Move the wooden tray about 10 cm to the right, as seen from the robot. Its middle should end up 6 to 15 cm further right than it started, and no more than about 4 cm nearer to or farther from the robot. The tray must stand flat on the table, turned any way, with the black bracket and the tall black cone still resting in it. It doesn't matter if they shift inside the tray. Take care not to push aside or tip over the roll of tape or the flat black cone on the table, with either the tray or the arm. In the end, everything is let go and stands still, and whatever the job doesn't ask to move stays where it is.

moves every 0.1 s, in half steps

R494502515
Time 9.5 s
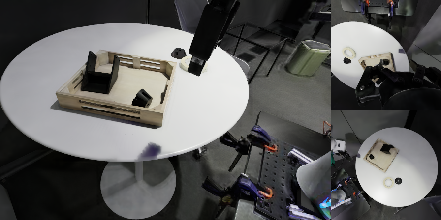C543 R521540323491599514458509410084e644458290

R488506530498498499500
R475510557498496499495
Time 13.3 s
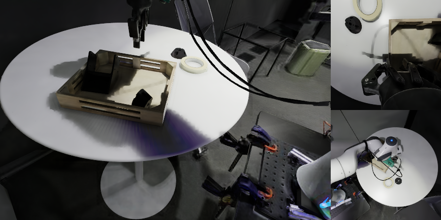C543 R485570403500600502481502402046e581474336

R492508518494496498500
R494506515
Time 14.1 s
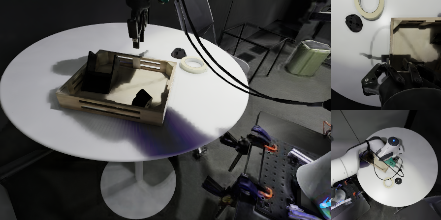C543 R485572405501600501482501402046e580476337

hold
hold
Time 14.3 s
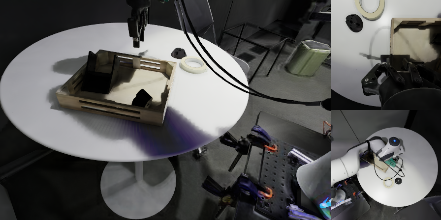C543 R485571405501600500483500401046e580476338

hold
hold
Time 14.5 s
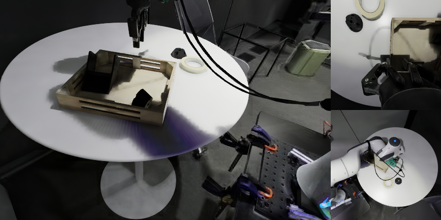C543 R485571406501600500483500401046e579476338

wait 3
R498520506
R497540512
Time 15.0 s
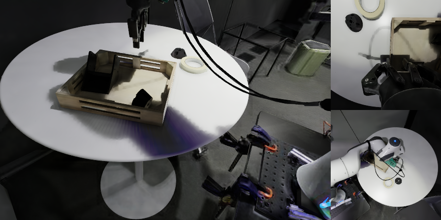C543 R485572406501600499483500401046e579477338

R497568512
R495584513
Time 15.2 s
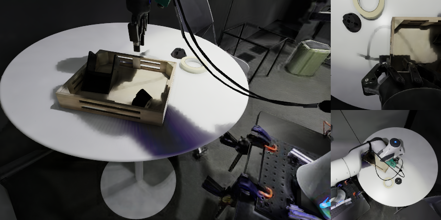C543 R485575406502600499483499401046e578478339

R493582512
R495576511
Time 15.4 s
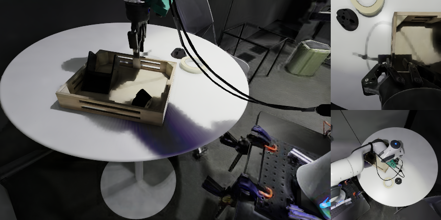C543 R484583406502600498483499402046e576481340

R497562507504500506500
R500546506504500506500
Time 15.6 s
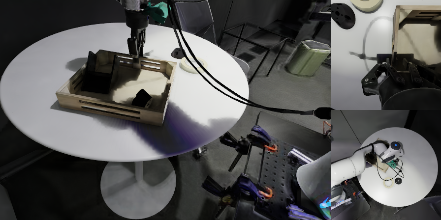C543 R484587407502600498483499402046e575482341

R503534503505500504500
R504528502
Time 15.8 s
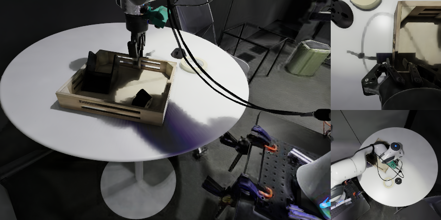C543 R484590407502600498483499402046e574483342

R504518502503500503460
R504512502503500503460
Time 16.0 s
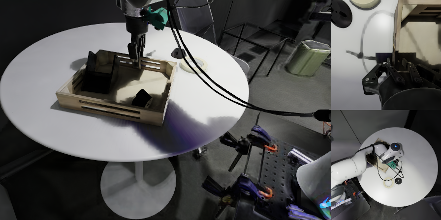C543 R484591407502600498483499402043e574483342

R503508503503500503460
R503504503505500504468
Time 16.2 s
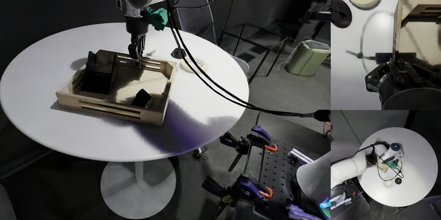C543 R484592407502600498483499402019e574484342

R503504503505500504477
R504504500503500503486
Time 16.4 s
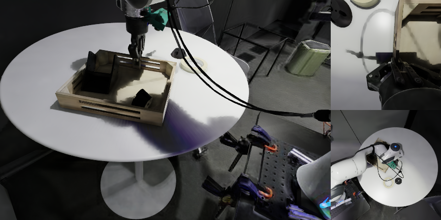C543 R484592407501600499483499402015e574483342

R504504500503500503486
R504504500502500501486
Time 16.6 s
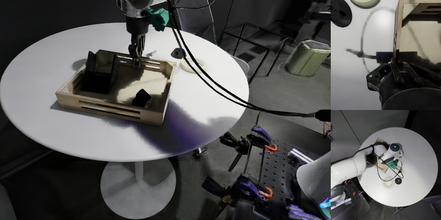C543 R483592407500600500483500402015e575483342

R505504498
R505504498
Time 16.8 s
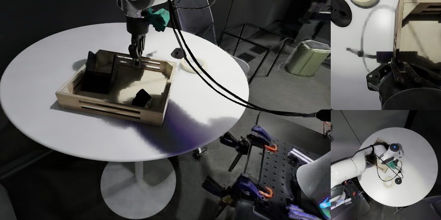C543 R483592407500600500483500402015e575483342

R505504498
R505504498
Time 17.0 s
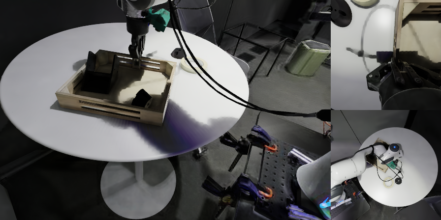C543 R483592407500600500483500402015e575483342

R505490498
R505474498
R505474498
R507474499
R505474498
R505474498
R505474498
R505474498
R505474498
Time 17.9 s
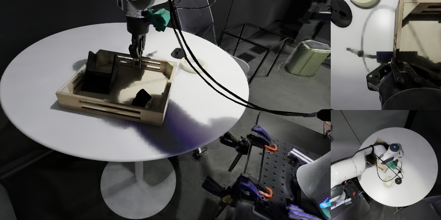C543 R484591407500600500483500402015e575482342

R504476500
R500480500
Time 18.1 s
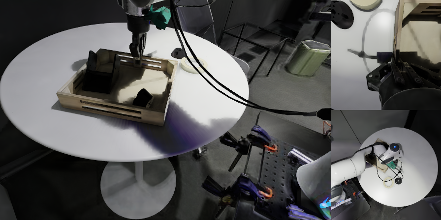C543 R485590407501600500483500402015e576482341

R497486501
R496494500
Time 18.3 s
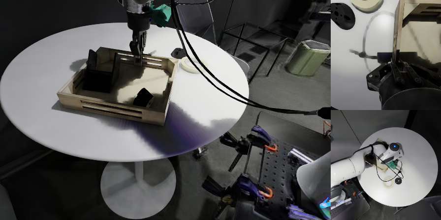C543 R485588407501600500483500402015e576481341

R496500500
R495504502
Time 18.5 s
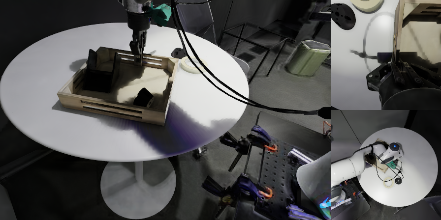C543 R485588407501600500483500401015e576481341

R495504502
R495504502
R495504502
R495504502
R495504502
R495504502
R495504502
R492494510499496502490
R489484517499492502490
R484480533499480502490
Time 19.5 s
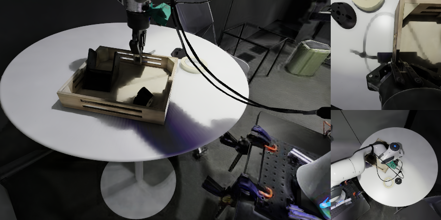C543 R484587408500600500484500401015e576481341

R481478546500470500490
R476482557500462500490
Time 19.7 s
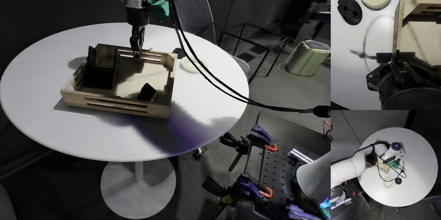C543 R484586410500600500489500401015e576482342

R472488564498456499490
R466496566497454501490
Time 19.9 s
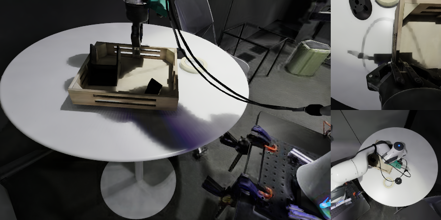C543 R482584415501600501501501400015e574485345

R464502565497454501490
R465508559499456502490
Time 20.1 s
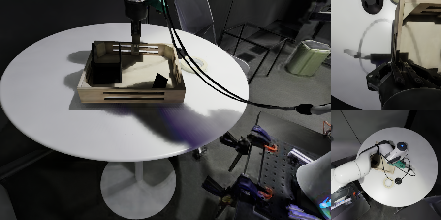C543 R481584420500600500512500401015e573489348

R467512554500458500490
R473510534498468499490
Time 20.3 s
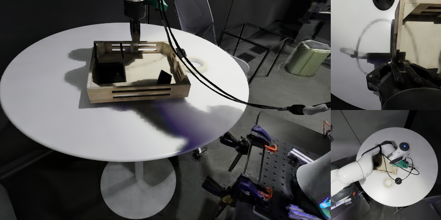C543 R479585424500600501521500402015e572493350

R477512525498474499490
R479514519498478499490
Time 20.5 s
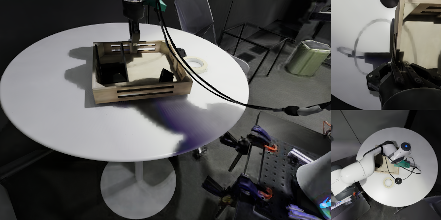C543 R478586426501600500527500404015e571496352

R484518513500484500490
R488520508499488502490
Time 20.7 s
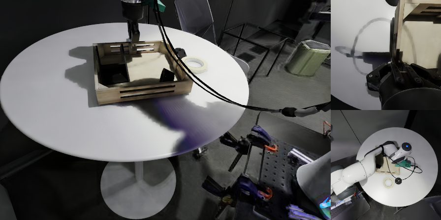C543 R477587427501600500529500404015e570499353

R490516503497492501490
R491514501499494502490
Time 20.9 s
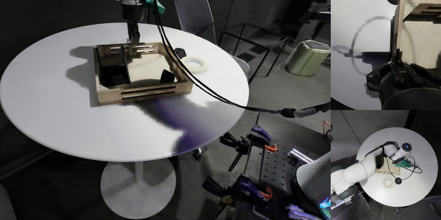C543 R477588427501600500530500405015e570499353

R491514501
R493518501
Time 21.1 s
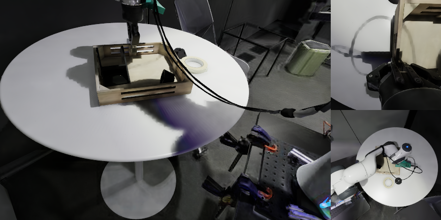C543 R477589427501600500530499405015e570500353

R493522501
R493520501
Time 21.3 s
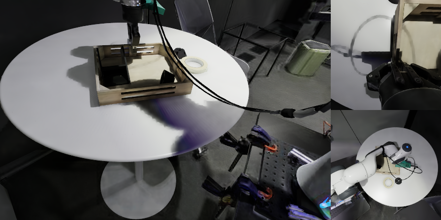C543 R477589427501600499530499405015e570500353

R491516501
R491514501
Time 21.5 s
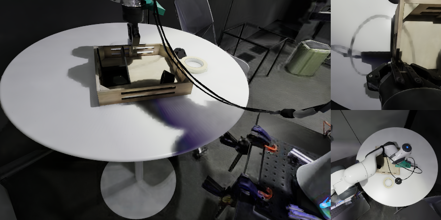C543 R477590427501600499530499405015e569500353

R488512502
R488512502
R490512503
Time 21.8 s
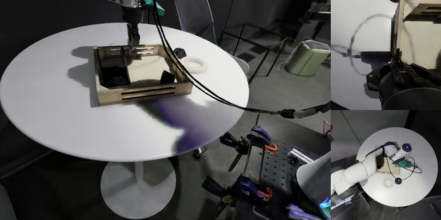C543 R477590426501600499531499405015e569500354

R492510503
R494506504
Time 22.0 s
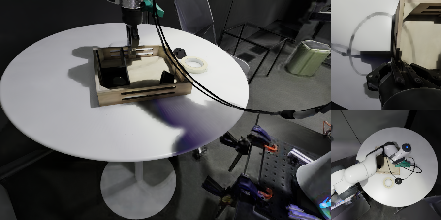C543 R476591426500600499532499405015e569501354

R498500506
R498498504
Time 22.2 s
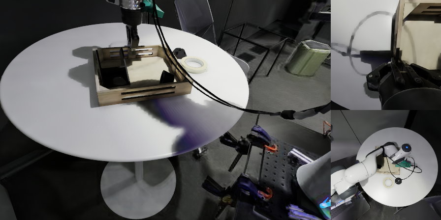C543 R476592427500600499532499405015e569501354

R500498504
R501498503
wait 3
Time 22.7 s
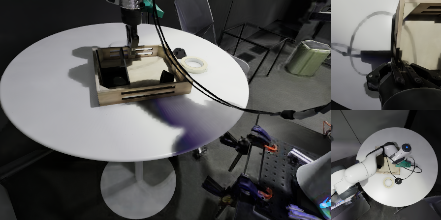C543 R476591427500600500532500405015e569501354

R502498501501500498532
R502498501501500498532
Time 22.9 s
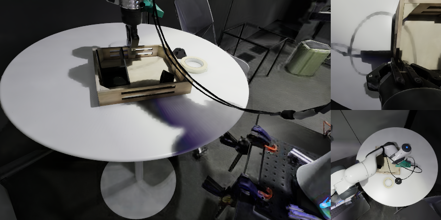C543 R476591427500600500533500405020e569501354

R502500501500500500531
R503504497498502499521
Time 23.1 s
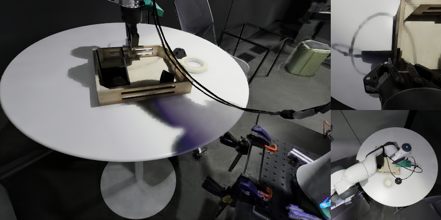C543 R476590428499600501533501406035e569501354

R505506493496502498512
R505508493
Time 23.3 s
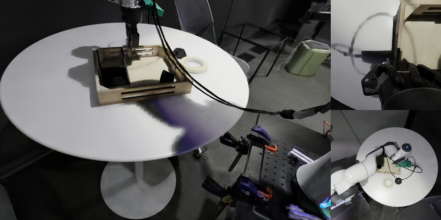C543 R476591428499600501533501405047e569501354

R503506493
R503504493
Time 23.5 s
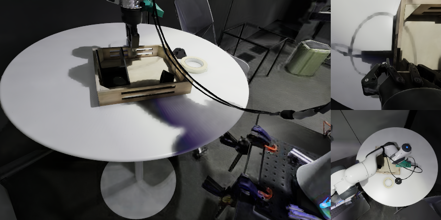C543 R476591428500600501533501405047e569501354

R502502494
R502500494
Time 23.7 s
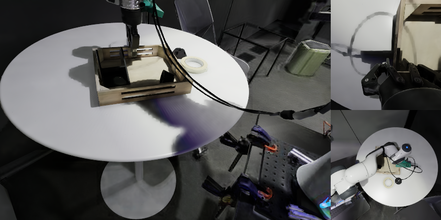C543 R476592428500600500533500405047e569502354

R502498496
R500498496
